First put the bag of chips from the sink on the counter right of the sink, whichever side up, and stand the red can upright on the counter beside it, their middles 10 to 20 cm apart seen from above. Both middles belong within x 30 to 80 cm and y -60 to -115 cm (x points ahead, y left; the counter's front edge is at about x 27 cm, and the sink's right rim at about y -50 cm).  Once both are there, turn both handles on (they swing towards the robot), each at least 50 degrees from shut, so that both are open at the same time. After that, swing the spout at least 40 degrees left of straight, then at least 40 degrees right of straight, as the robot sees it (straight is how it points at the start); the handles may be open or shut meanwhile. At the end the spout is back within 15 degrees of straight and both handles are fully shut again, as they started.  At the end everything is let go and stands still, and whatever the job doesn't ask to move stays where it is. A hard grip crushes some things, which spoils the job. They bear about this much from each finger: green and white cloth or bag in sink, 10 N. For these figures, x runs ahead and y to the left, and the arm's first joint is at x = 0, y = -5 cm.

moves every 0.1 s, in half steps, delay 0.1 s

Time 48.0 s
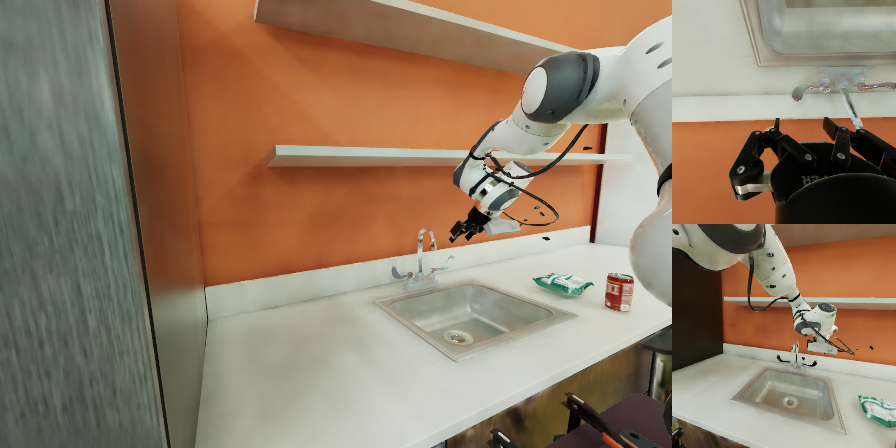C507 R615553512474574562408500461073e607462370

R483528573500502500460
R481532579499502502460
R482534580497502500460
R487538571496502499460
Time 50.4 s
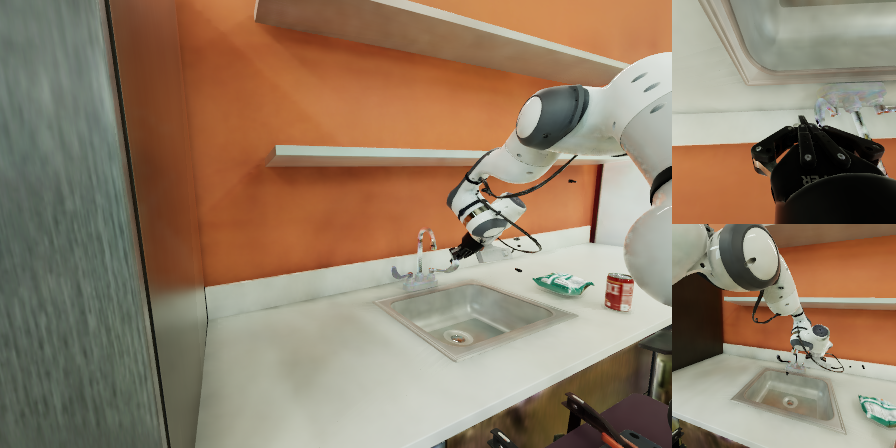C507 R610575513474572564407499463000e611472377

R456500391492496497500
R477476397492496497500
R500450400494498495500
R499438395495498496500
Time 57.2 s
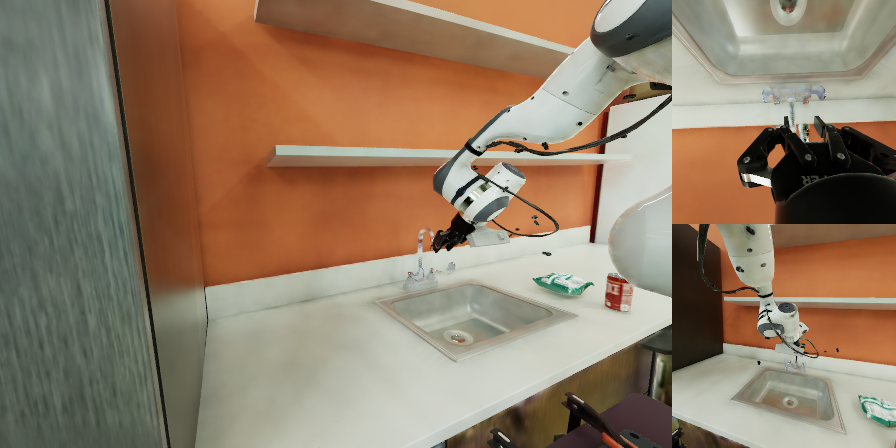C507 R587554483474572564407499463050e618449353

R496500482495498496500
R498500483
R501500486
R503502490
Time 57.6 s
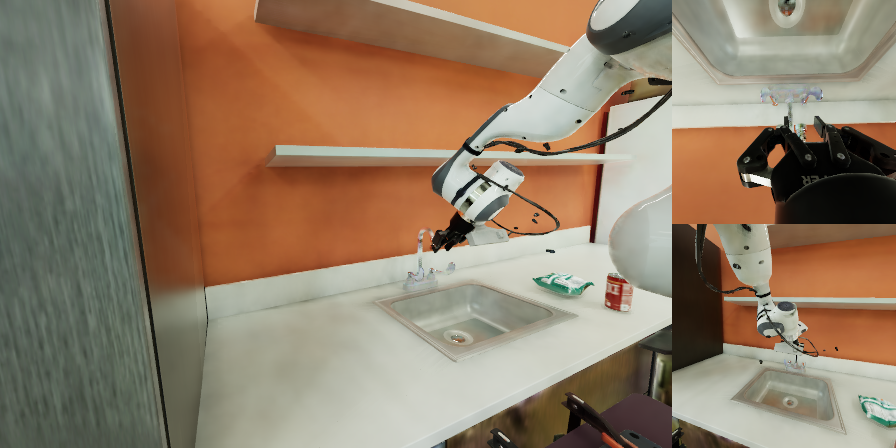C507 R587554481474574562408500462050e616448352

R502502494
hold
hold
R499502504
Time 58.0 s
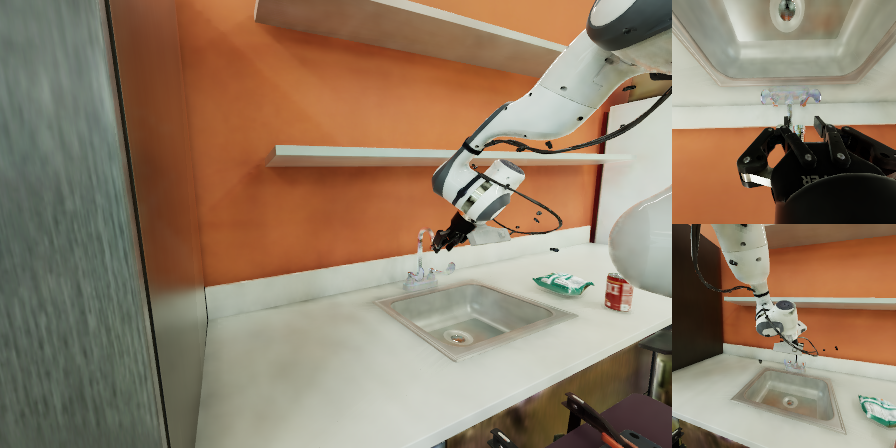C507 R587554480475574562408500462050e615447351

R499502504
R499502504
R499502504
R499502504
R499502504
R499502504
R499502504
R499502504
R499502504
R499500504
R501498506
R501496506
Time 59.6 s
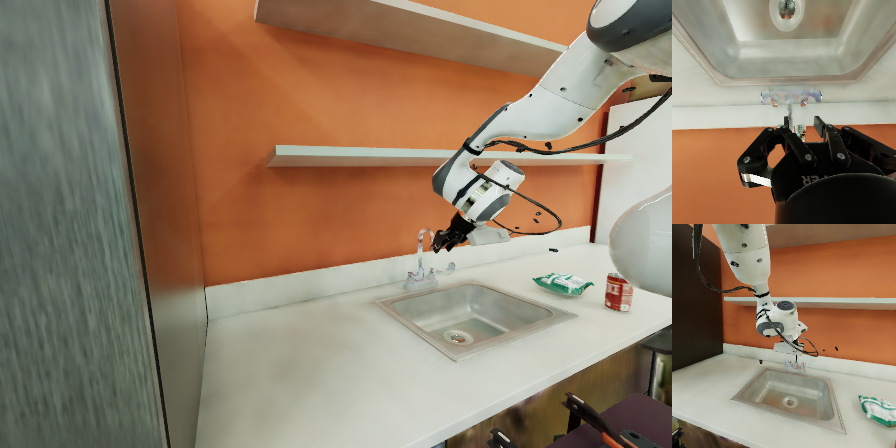C507 R587554481475574562408500462050e615447351

R495500509
R489500520
R484500533
R479502542
R477502545
R477502545
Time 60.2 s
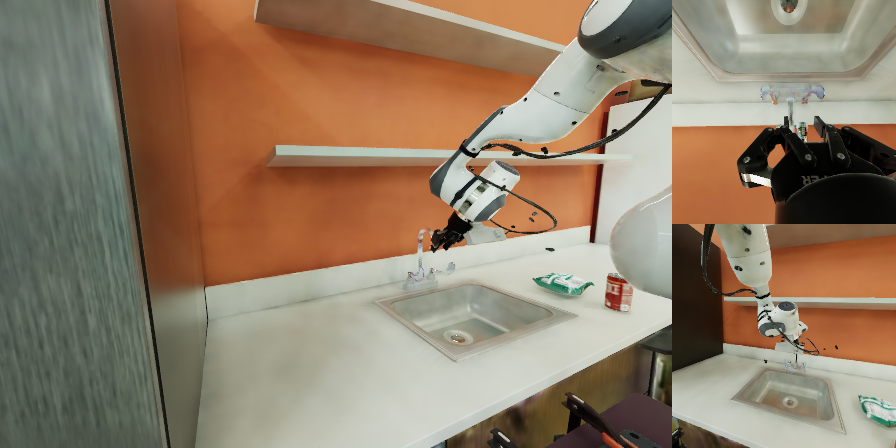C507 R586554485475574562408501461050e614449354

R480502535
R483500525
R484500513498504503478
R483500505498504503478
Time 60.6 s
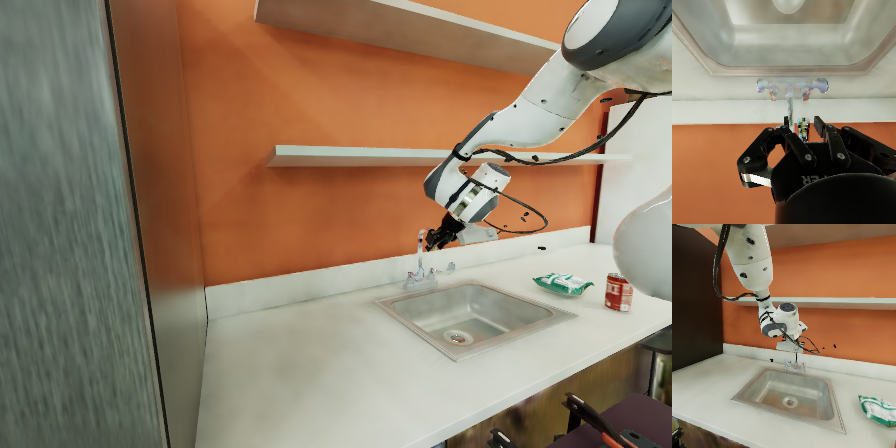C507 R583555489474574562408501461048e611450357

R487498500499504502481
R490498500499502502490
R494498501
R497498500
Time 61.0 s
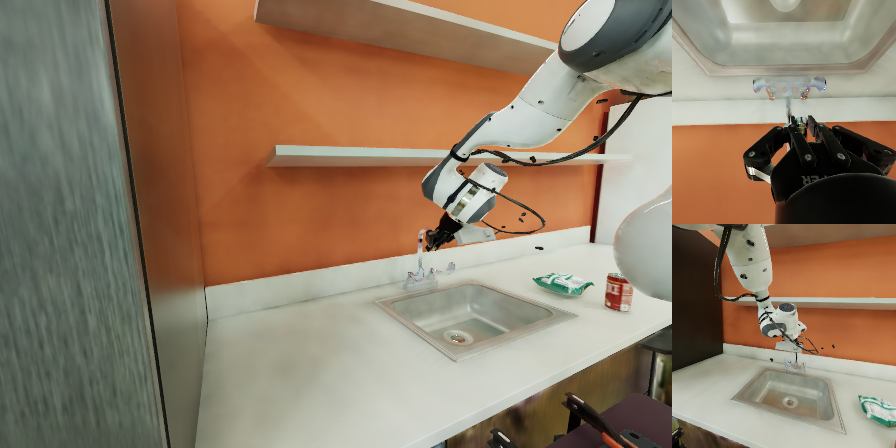C507 R582555489474574562408500461028e611451357

R493498499499506502500
R487498500499508502500
R480498499500512500500
R471496498500514500500
R460494496500520500500
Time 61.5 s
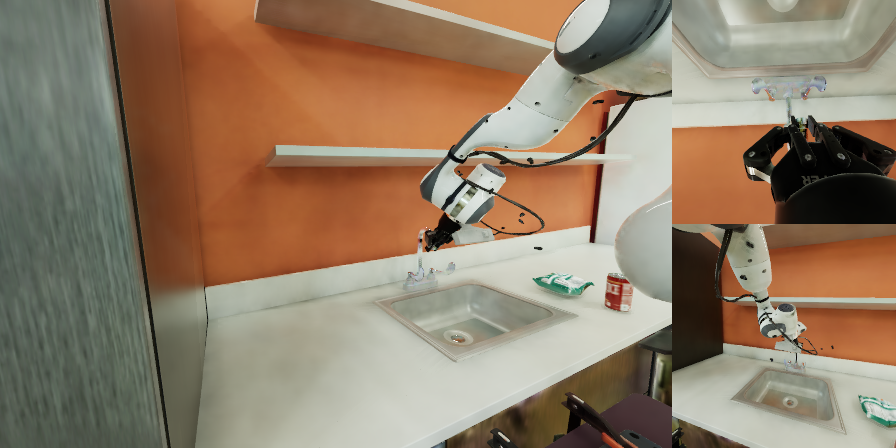C507 R581555490476574562407499464027e608451358

R451492494500522500500
R444488497501526498500
R439484500501526498500
R437482506503526500500
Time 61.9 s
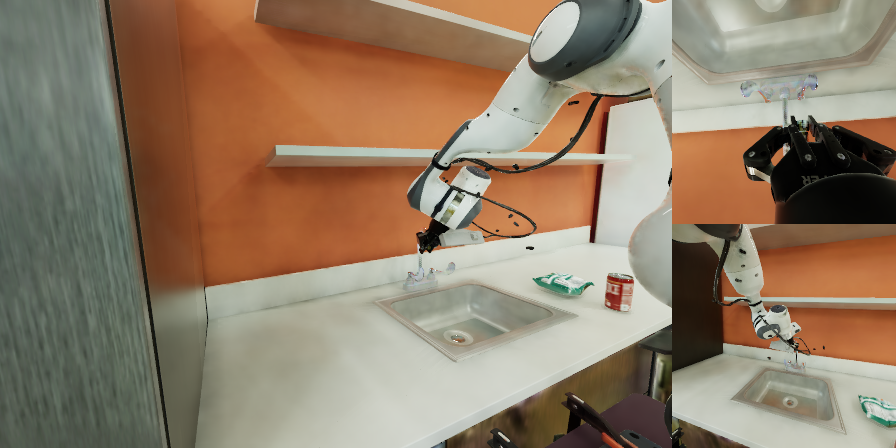C507 R575557490483575564403500474027e598451359

R438480514503526500500
R447482519502524501500
R452488526502522501500
R460492525502518501500
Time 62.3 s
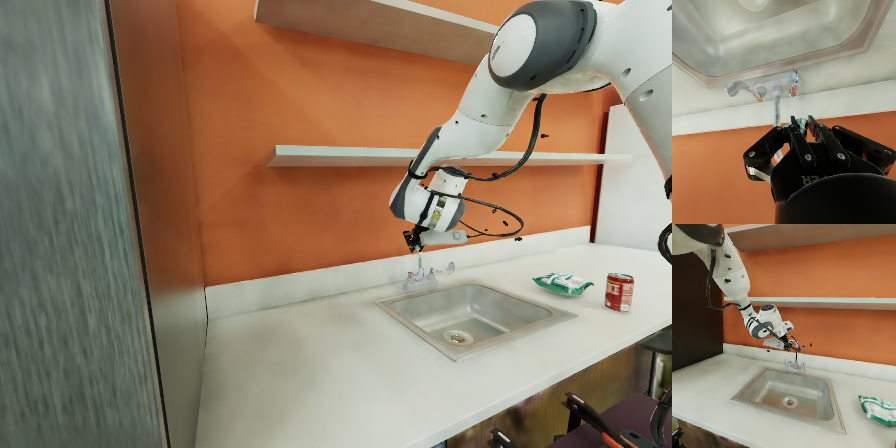C507 R567555491491575566401501486028e582452357

R469494524502514501500
R479494519502508501500
R487494513
R498494509
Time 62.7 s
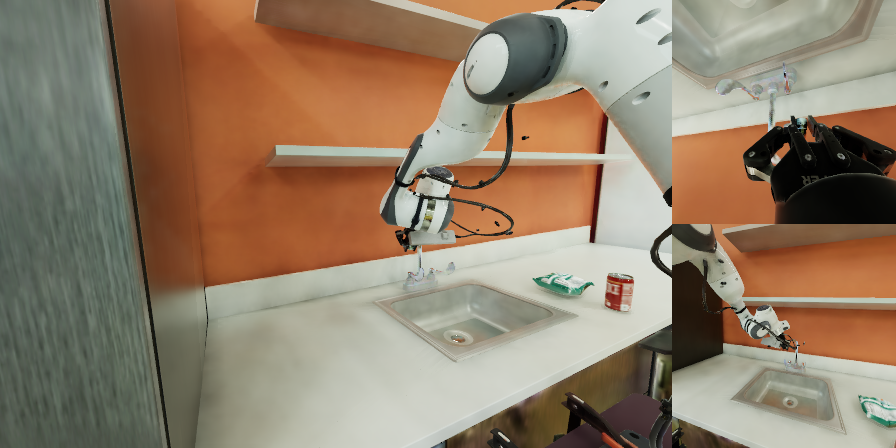C507 R563555494495574567400501492028e573455356

R505494507
R511496506
R515496504
R518498504
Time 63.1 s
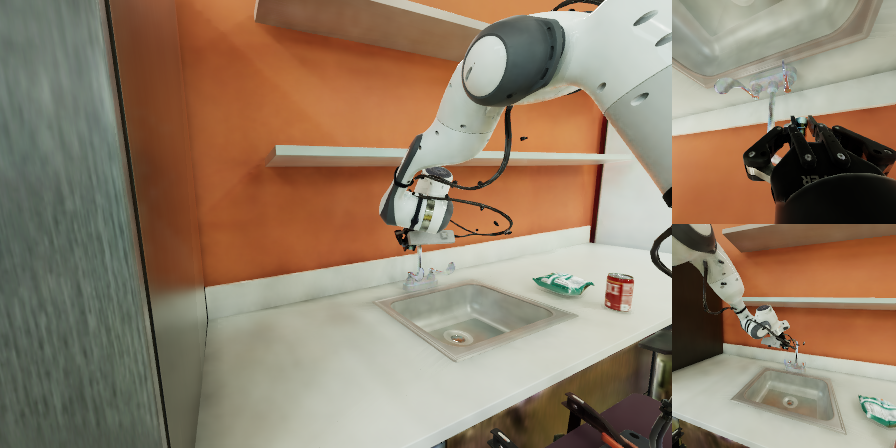C507 R563555494496574567400501492027e573455356

R519498502
R516496502
R516496502
R516496502
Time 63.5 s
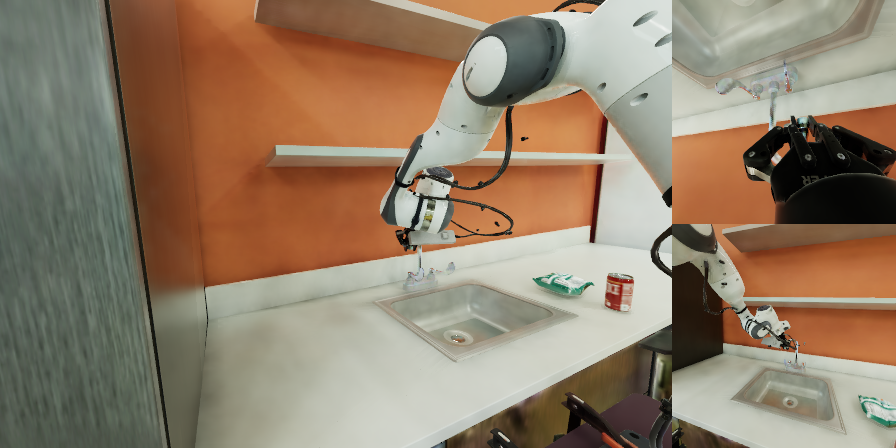C507 R564555494496574567400501493028e573455356

R516496502
R521496499499498502500
R527496496499496502500
R538494487500490500500
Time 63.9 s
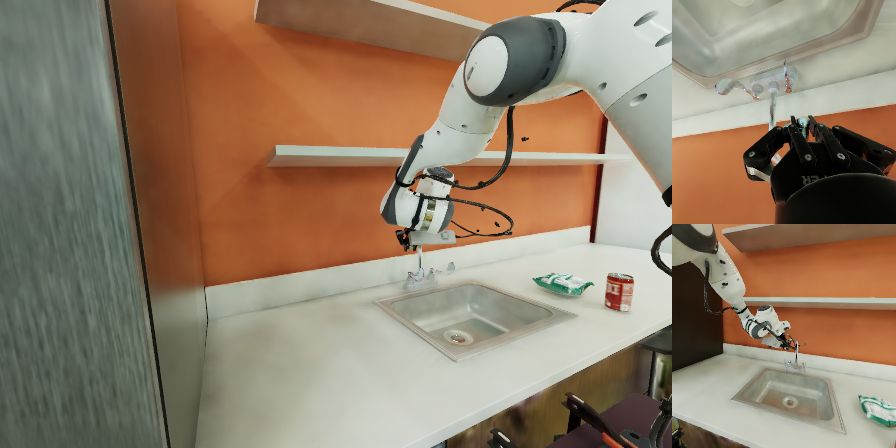C507 R564555494495574567400500492028e575455357

R551494481500486500500
R565494475501482498500
R581494472501482498500
R592494474502480497500
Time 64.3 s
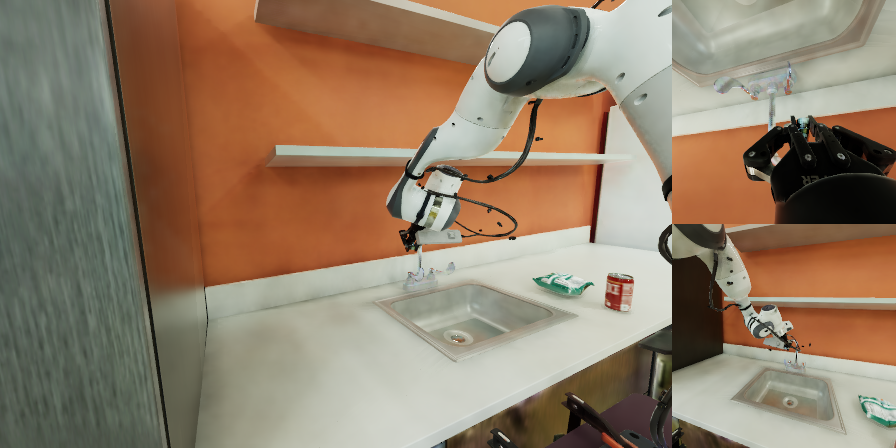C507 R565555493487575565402498483028e584453358

R599492479504480495500
R596494489504478495500
R582494493504476498500
R561498494501476498500
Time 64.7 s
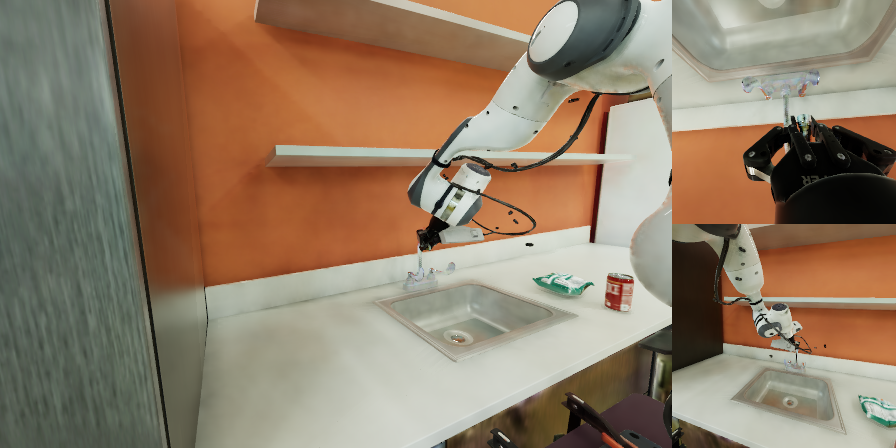C507 R579555492480575564404499471028e601451358

R544502499500476500500
R536506506500480500500
R533508516502482501500
R533508526500480503500
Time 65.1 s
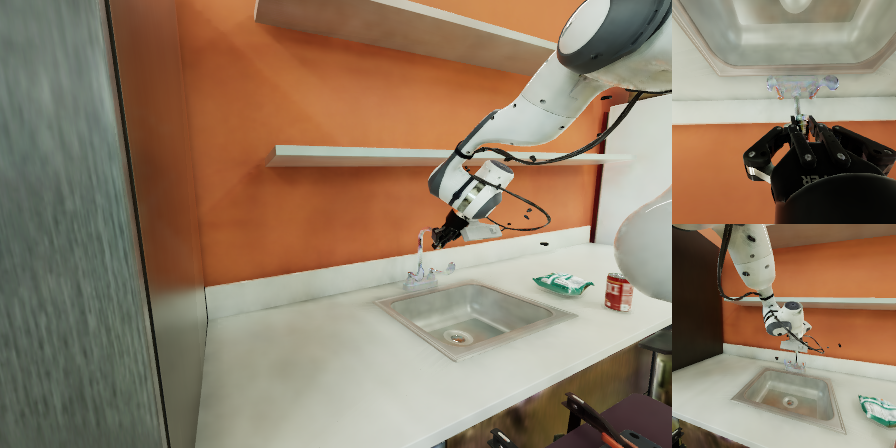C507 R588553492474575561408501461027e611451357

R534510535500478503500
R534510545500478503500
R531510550500476503500
R519510541500482500500
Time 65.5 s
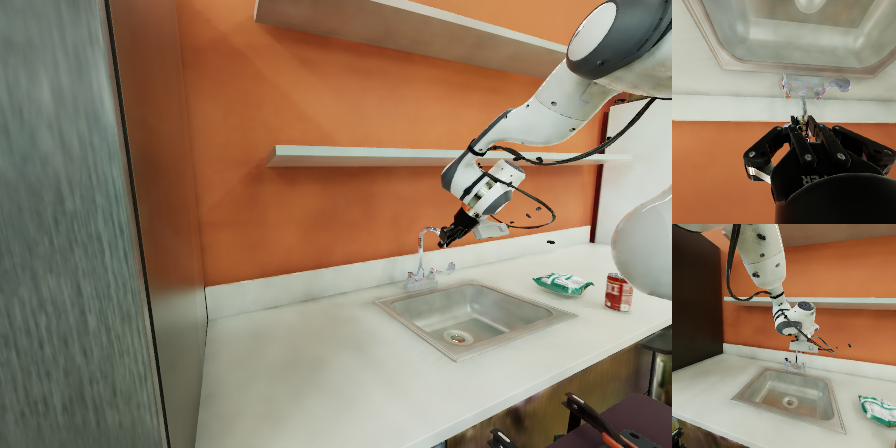C507 R595553496468575558412500452027e616453359

R513510541500484500500
R510512539500486500500
R504512534500488500500
R504512531500488500500
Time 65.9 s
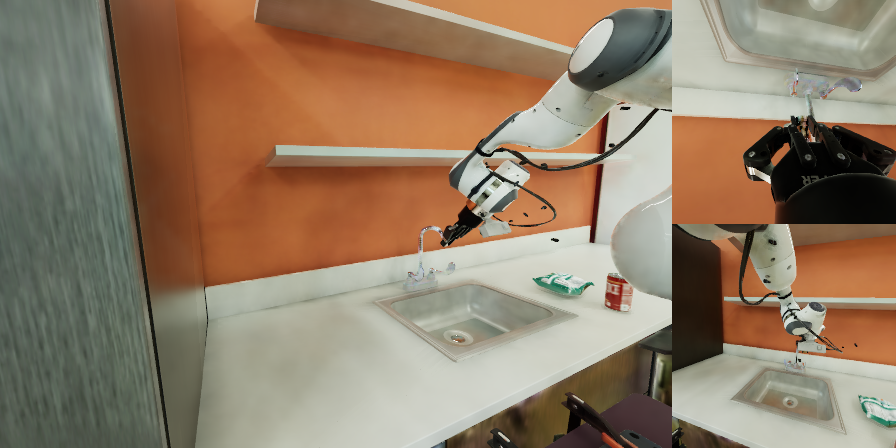C507 R598553500463574556416500445027e620456361

R502512530500490500500
R498512522500492500500
R496512518
R491512508
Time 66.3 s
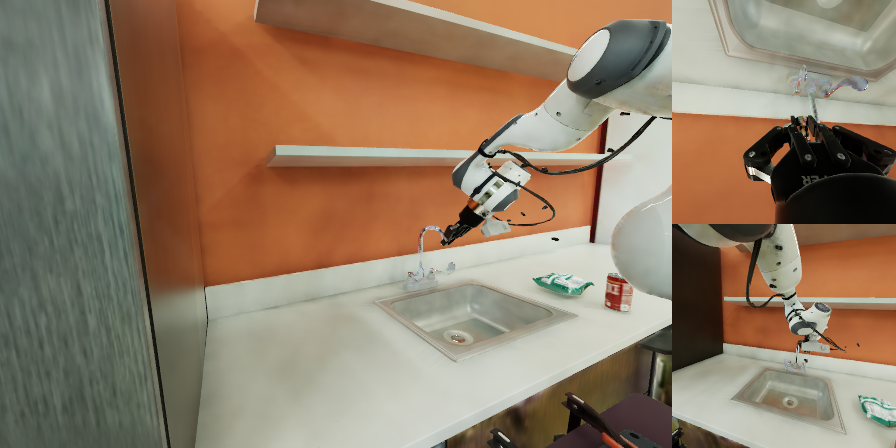C507 R599553503461574554419499442027e621458363

R486512502
R482512496
R479512494
R476512491
R473512489
R473512489
R473512489
R473512489
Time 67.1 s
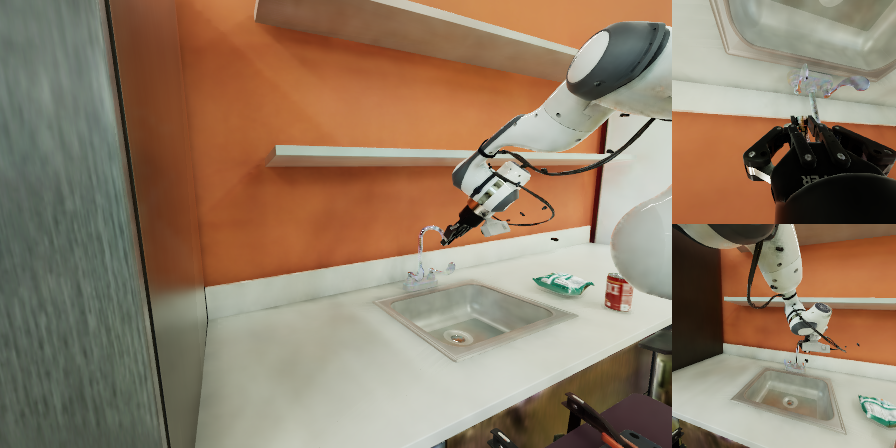C507 R599553504460574554419500441027e621459363

R476512489
R479510491
R481508492
R482508491
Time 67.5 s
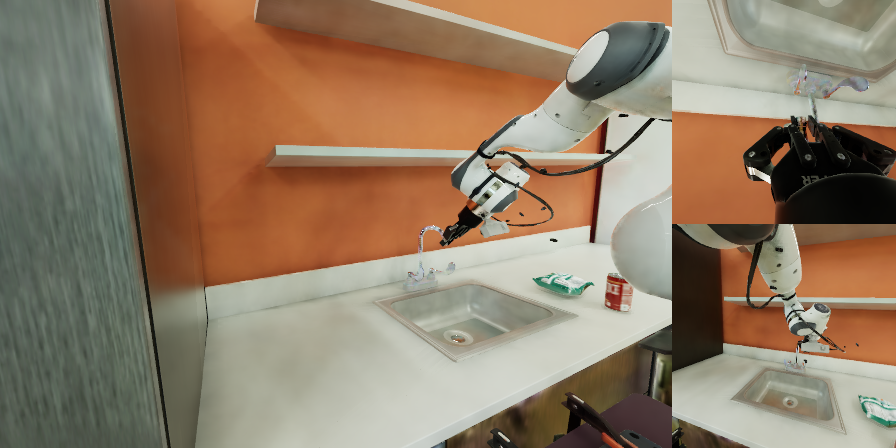C507 R599554503461574555419500441028e621459364

R482506491
R482506491
R483504492
R483504492
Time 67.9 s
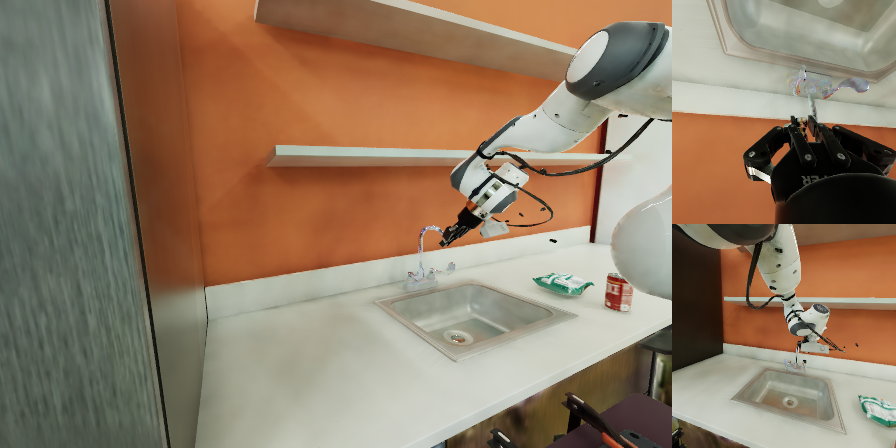C507 R598554503461574555419500441028e621459364

R485502493
R482502488499502502500
R480500484499504502500
R474500475497508500500
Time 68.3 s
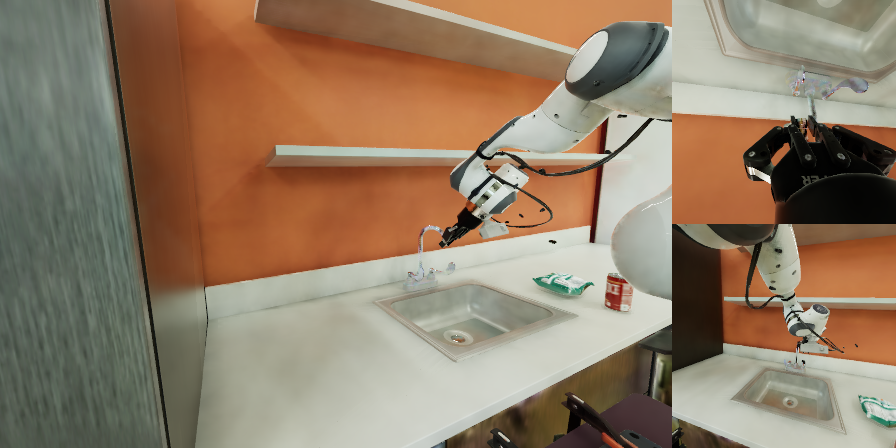C507 R598555503461574555419500442028e621458364

R472496468498512499500
R465494460498516499500
R462492455500522500500
R457488451499524502500
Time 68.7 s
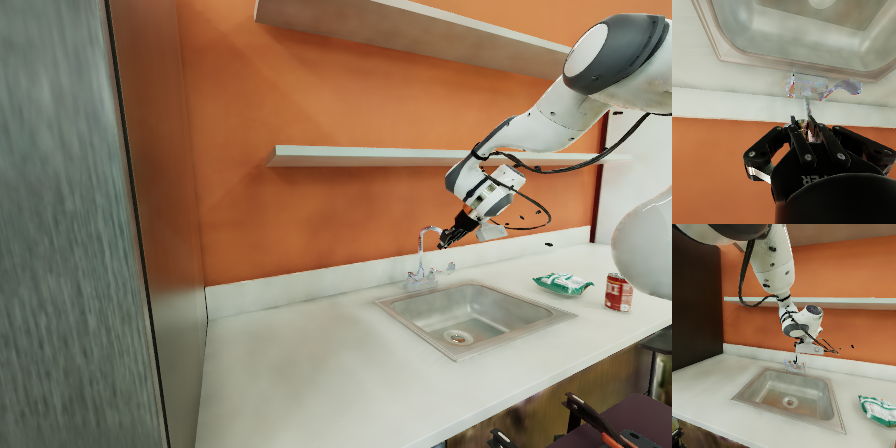C507 R594556499464574557416501446028e618456362

R454488451499524502500
R457486458499522502500
R462484465499520502500
R471484475499518502500
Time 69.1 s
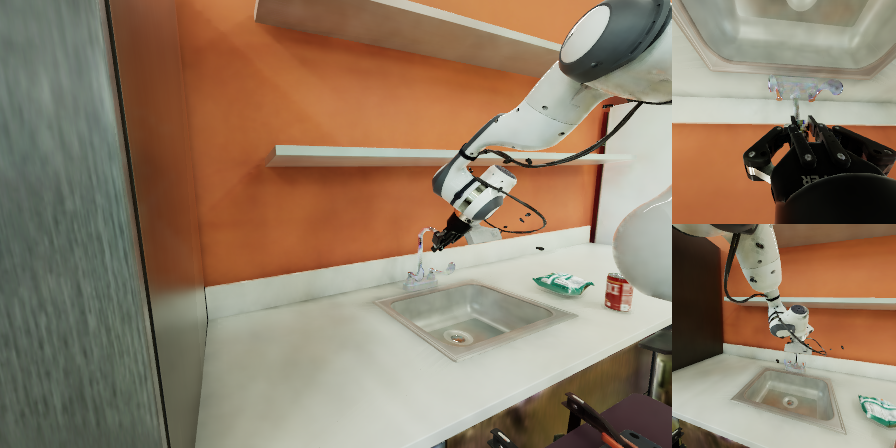C507 R587557493469574559411500454028e613453360

R482482484499514502500
R496482492502512501500
R510484497502510501500
R520484491502510501500
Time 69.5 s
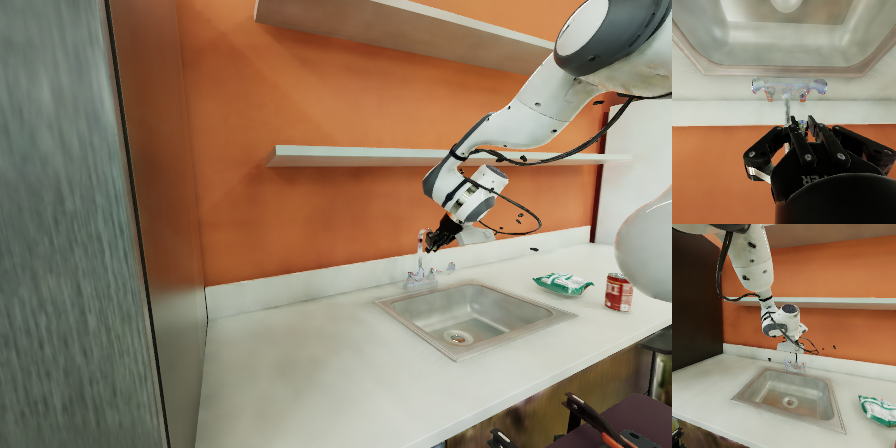C507 R581556490472575560409500458027e610451358

R523486480502510501500
R526496457502508501500
R531508438501506498500
R525536443501504498472
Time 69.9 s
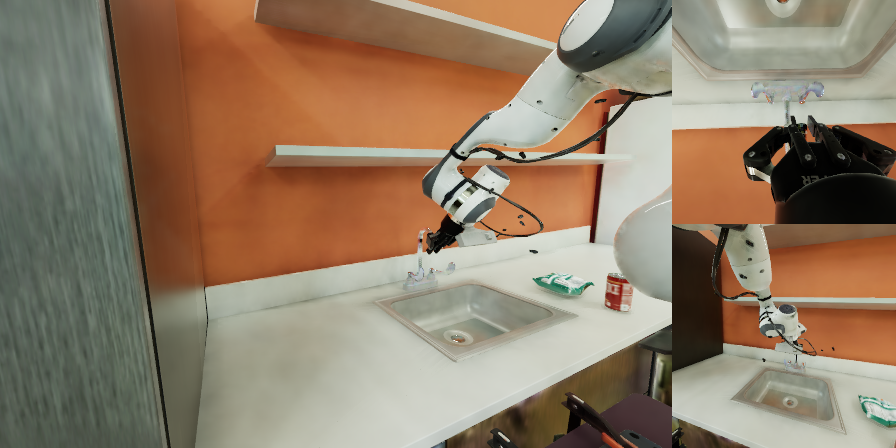C507 R582557486473574561408499461028e611451357

R518558458501502498472
R509576479503502500475
R507558501504502501484
R504558521503504502493
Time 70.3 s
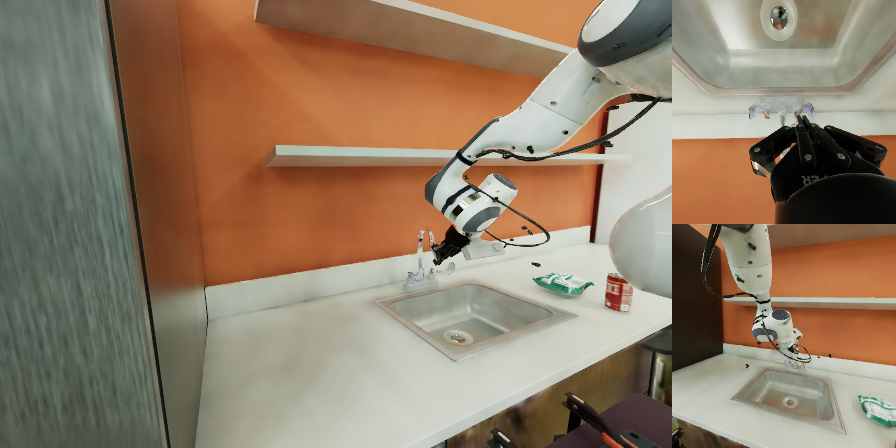C507 R582566477474576560408500460003e617452357

R501554534505504504500
R495540555506504502500
R487530571508504503500
R494514569509504502500
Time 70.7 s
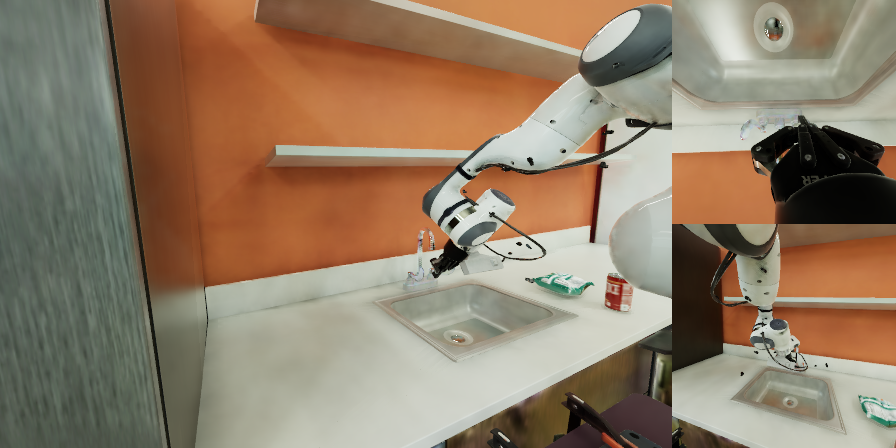C507 R579575476474577559408499460000e622459363

R504502562507504501500
R498494544508504499500
R490490533508504499500
R473488524506504499500
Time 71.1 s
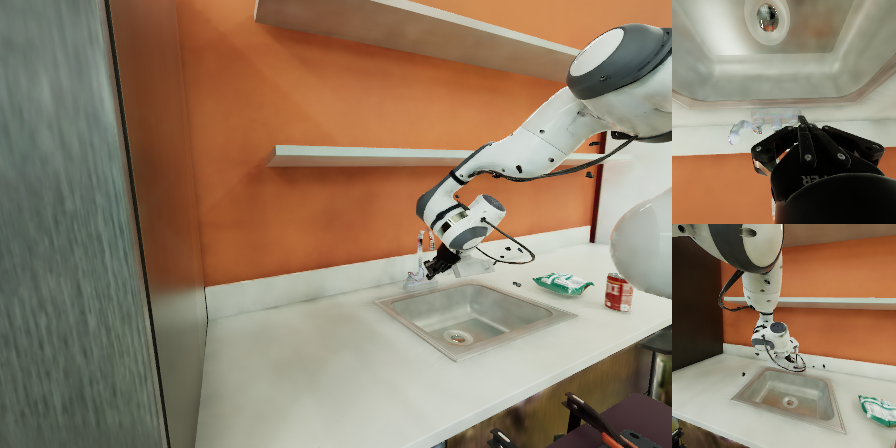C507 R576578479473576559408499460000e621463367

R461488520507504501500
R451486520506506502500
R450486521505508504500e466508517
R446486526505508504500
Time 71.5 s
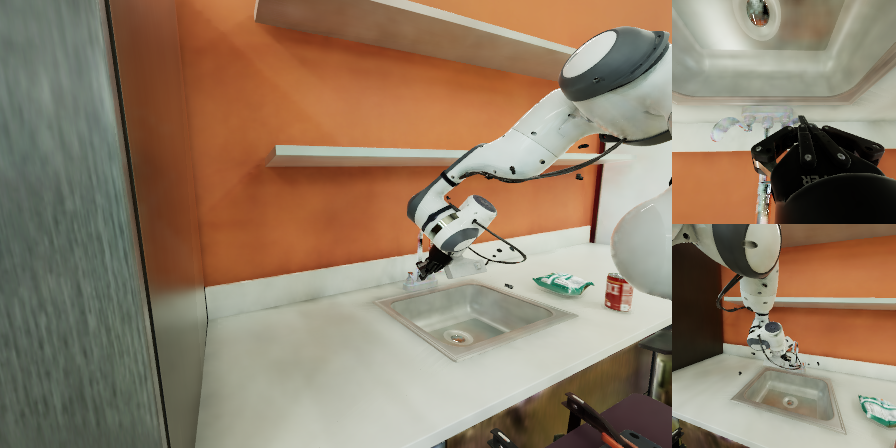C507 R568577478473576560409500459000e618463369

R448486533503508502500
R452482544504508501500
R459478552506508502500
R476474553506508502500
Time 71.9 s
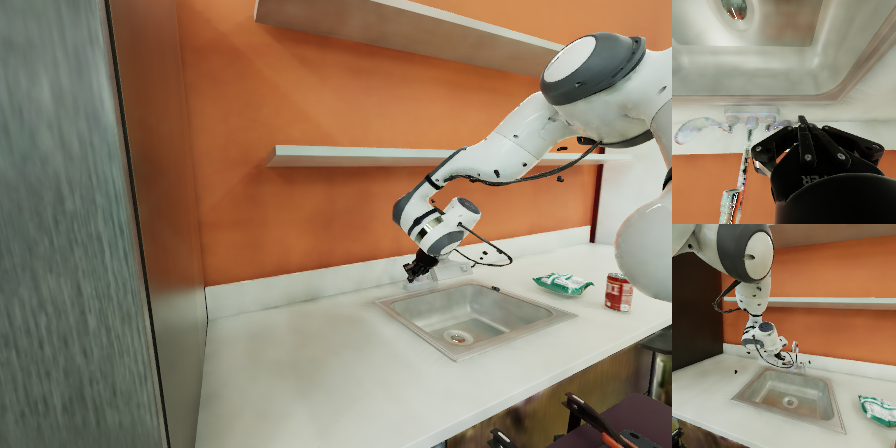C507 R558579478473576559409500459000e610464371

R484472556505508504500
R491474557505508504500
R498472554505508504500
R499470556506508505500
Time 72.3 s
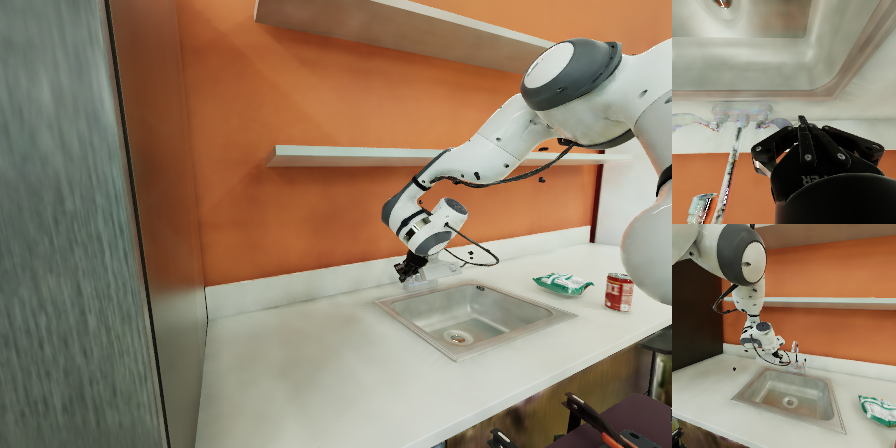C507 R552579480474576559409501459000e603464372

R502472552505506504500
R503476548503506505500
R500480546502506504500
R499480543502506504500
